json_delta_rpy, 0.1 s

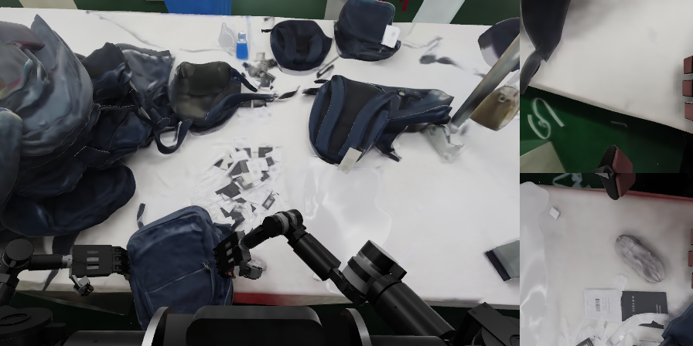R 323 31 115, -73 -14 -67, 60 33 -73, 110, tips -37 85 165, 36 204 223, 31 231 199, 34 250 167. L 270 615 94, -70 -33 -63, -71 21 68, 111, tips -32 -92 164, 29 -211 209, 23 -238 185, 21 -256 153. Camera 28 -8 1390, 49 1 -87, 1 -100 0

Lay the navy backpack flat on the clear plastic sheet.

{"right": {"position": {"x": -0.3, "y": -0.3, "z": 1.0}, "grip": 0.96}, "left": {"grip": 0.93}}
